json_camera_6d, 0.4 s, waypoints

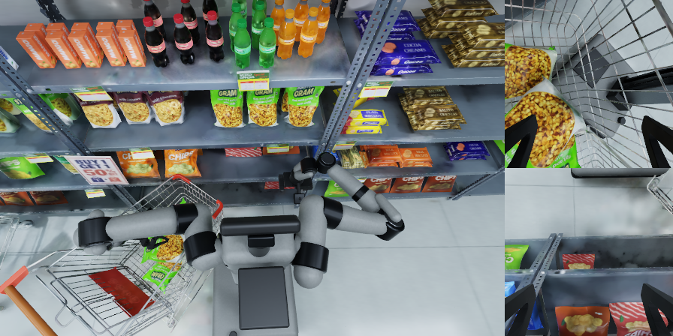R 175 89 1169, -3 50 86, -100 2 -5, 89. L -387 286 1164, 70 23 68, 59 36 -72, 90. Camera 1043, 1 -49 -87
{"right": {"position": [0.175, 0.089, 1.169], "rotation": [0.038, 0.864, -0.502, -0.999, 0.015, -0.049], "gripper": 0.089}, "left": {"position": [-0.387, 0.286, 1.164], "rotation": [0.407, -0.906, -0.116, 0.591, 0.357, -0.724], "gripper": 0.090}}

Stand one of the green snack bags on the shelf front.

{"right": {"position": [0.175, 0.089, 1.169], "rotation": [0.038, 0.864, -0.502, -0.999, 0.015, -0.049], "gripper": 0.089}, "left": {"position": [-0.420, 0.331, 1.170], "rotation": [0.025, -0.997, 0.069, 0.734, -0.029, -0.679], "gripper": 0.089}}
